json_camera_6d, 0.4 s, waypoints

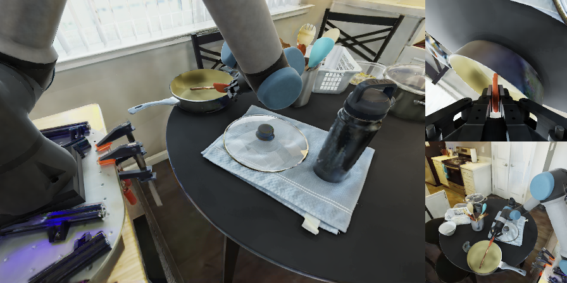R 60 -195 746, -44 -4 90, -40 90 -16, 7. Camera 484, -4 -72 -69
{"arm": {"position": [0.060, -0.195, 0.746], "rotation": [0.804, 0.425, 0.416, -0.397, 0.904, -0.157], "gripper": 0.007}}

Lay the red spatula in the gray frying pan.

{"arm": {"position": [0.076, -0.195, 0.713], "rotation": [0.806, 0.422, 0.414, -0.394, 0.906, -0.155], "gripper": 0.032}}
